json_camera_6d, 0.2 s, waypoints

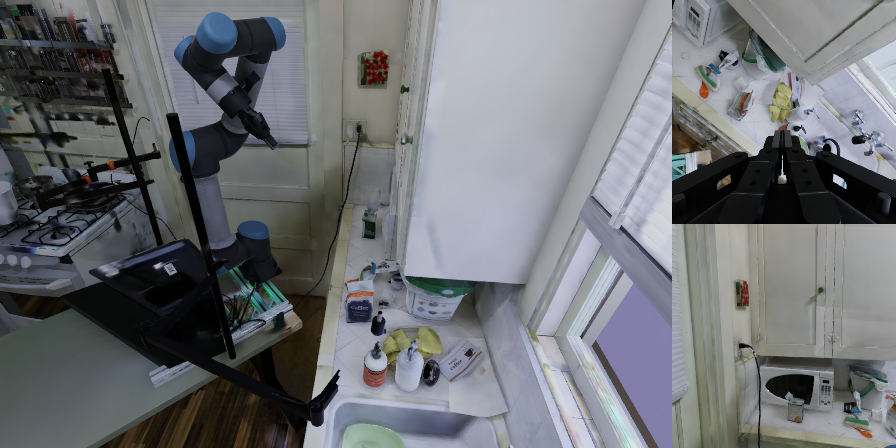R -173 -219 954, 64 70 32, 42 4 -91, 1. Camera 1055, 0 -81 -58
{"arm": {"position": [-0.173, -0.219, 0.954], "rotation": [0.647, -0.714, 0.267, 0.418, 0.039, -0.908], "gripper": 0.001}}

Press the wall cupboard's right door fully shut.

{"arm": {"position": [-0.074, -0.145, 0.983], "rotation": [0.585, -0.809, 0.060, 0.244, 0.105, -0.964], "gripper": 0.001}}
